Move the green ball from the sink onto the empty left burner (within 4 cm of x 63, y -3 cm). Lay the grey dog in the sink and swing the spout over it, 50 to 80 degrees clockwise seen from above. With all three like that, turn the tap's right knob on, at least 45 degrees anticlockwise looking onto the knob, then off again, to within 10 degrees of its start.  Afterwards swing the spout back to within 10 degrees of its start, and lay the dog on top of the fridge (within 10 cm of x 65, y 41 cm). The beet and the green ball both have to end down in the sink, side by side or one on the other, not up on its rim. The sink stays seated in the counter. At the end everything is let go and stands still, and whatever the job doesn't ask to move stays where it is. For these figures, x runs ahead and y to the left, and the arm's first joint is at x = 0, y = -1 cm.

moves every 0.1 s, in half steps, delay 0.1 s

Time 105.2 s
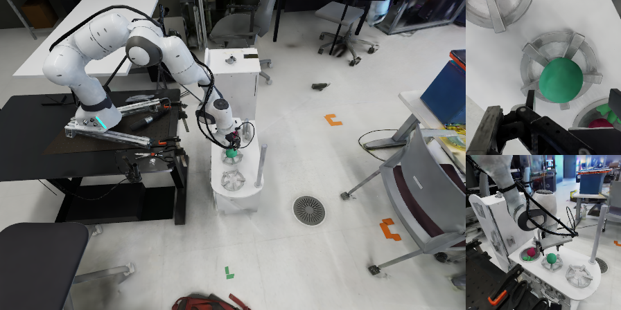C553 R493762457507600506416503554083e420607461

R519562503
R520558501
R520550501
R520544501
R517538501
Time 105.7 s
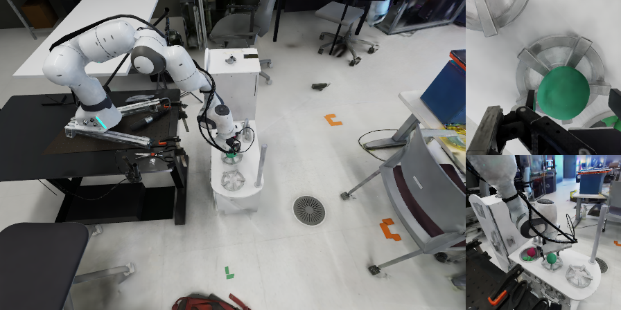C553 R494770457507600506416503554083e421615461

R517530501
R514528502
R514528502
R511530502
R511528502
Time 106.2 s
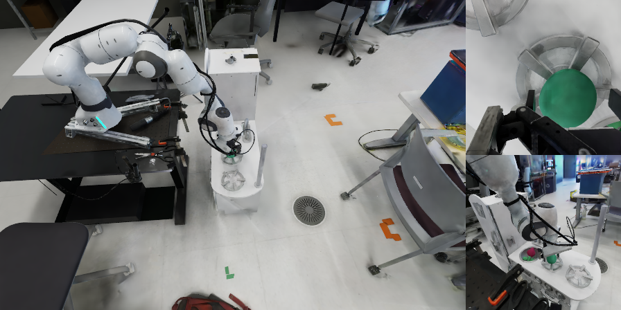C553 R494774457507600506416503554083e421619461

R511524502
R511518502
R510514501
R510512501
R507510501500502497460
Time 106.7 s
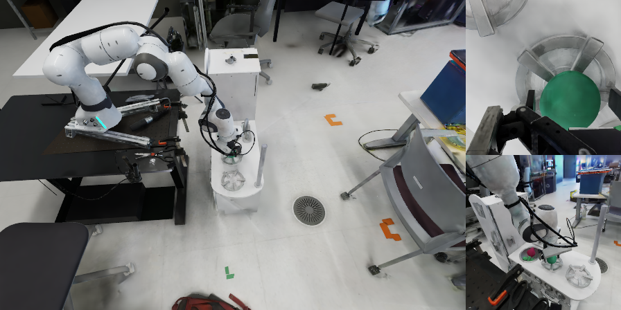C553 R495775457508600506416503554083e421621461

R507510501500502497460
R504508501498502499460
R503506500498502499460
R503502500498502499460
R501500498498500499460
